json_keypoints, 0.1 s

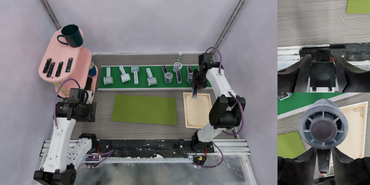R 337 -328 149, 31 -12 -94, -27 -96 3, 29. L 116 298 185, 34 -2 -94, -5 -100 0, 46. Camera -166 16 966, 49 2 -87, 0 -100 -2
{"right": {"points": [298.9, -314.5, 261.6, 343.2, -304.9, 147.8, 329.9, -351.9, 149.2]}, "left": {"points": [75.4, 299.8, 298.1, 114.3, 264.7, 185.3, 117.5, 330.3, 185.1]}}

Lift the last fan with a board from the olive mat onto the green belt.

{"right": {"points": [338.2, -381.1, 299.7, 380.1, -369.2, 186.5, 374.3, -403.9, 186.2]}, "left": {"points": [75.1, 299.6, 298.1, 114.1, 264.5, 185.2, 117.2, 330.2, 185.0]}}
